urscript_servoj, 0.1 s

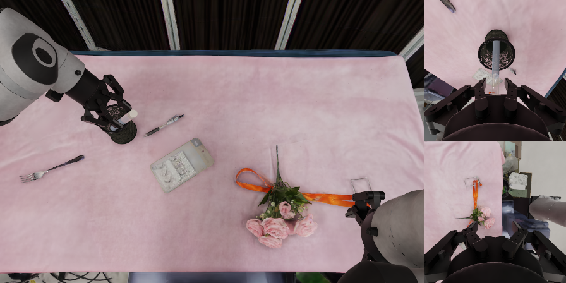R joints 0 -41 1 -154 0 112 45, 324 -244 304, -2 -2 -100, -100 -3 2, 85. L joints 16 31 -5 -98 -27 112 -97, 616 268 144, -13 -50 -86, 97 -24 -1, 45. Camera 283 -10 846, 36 4 -93, 7 -100 -2
servoj([0.0027, -0.7114, 0.0193, -2.6900, -0.0050, 1.9604, 0.7789]) # right
rq_move(0) # right
servoj([0.2730, 0.5449, -0.0944, -1.7135, -0.4702, 1.9628, -1.6857]) # left
rq_move(119) # left

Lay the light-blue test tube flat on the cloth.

servoj([0.2727, 0.5450, -0.0992, -1.7172, -0.4705, 1.9688, -1.6609]) # left
